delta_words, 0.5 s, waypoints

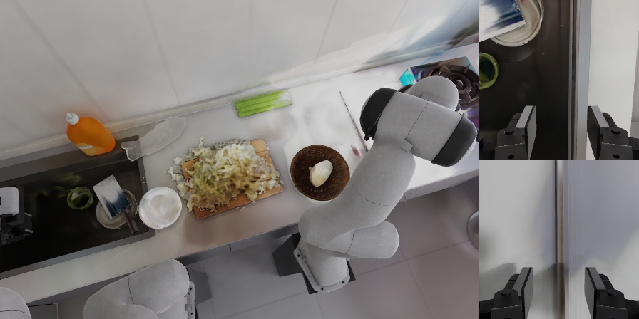R 634 1121 511, -2 100 0, 100 2 8, 36. L -595 852 155, 0 100 0, 28 0 -96, 36. Camera 1372, 0 93 38, 100 0 0

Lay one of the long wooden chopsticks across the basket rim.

R right 2 down 25 away 4 cw 1 tipright 1 open 1 L right 0 open 1
